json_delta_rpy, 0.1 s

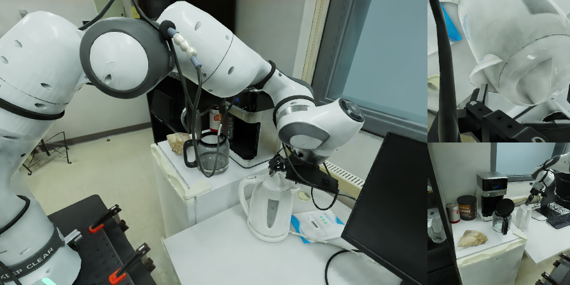R 673 -234 108, 14 43 -89, -61 75 26, 88. Camera 110 -490 576, 59 64 -50, 74 -68 0

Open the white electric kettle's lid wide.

{}
